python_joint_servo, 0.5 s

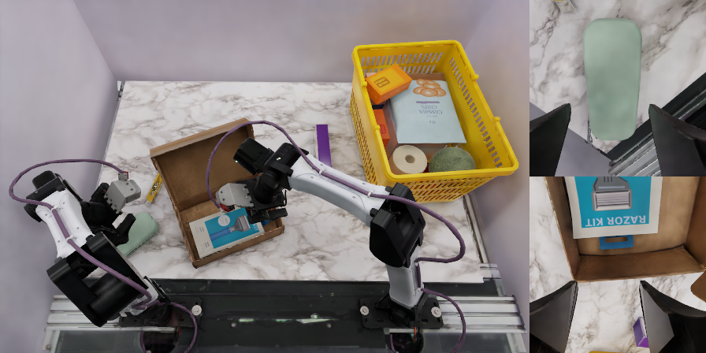R joints 53 115 101 -62 -12 -56, 247 36 116, -4 30 -95, 94 34 6, 61. L joints 42 79 57 -68 28 90, 193 419 107, 31 -34 -89, -73 -68 0, 80. Camera -131 38 983, 48 0 -88, 0 -100 0
right.servo_j([0.921, 2.011, 1.755, -1.089, -0.206, -0.979])
right.gripper.move(0.061)
left.servo_j([0.741, 1.379, 1.000, -1.185, 0.495, 1.563])
left.gripper.move(0.080)

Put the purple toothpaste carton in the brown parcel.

right.servo_j([0.786, 1.848, 1.624, -1.009, -0.125, -0.659])
right.gripper.move(0.062)
left.gripper.move(0.081)
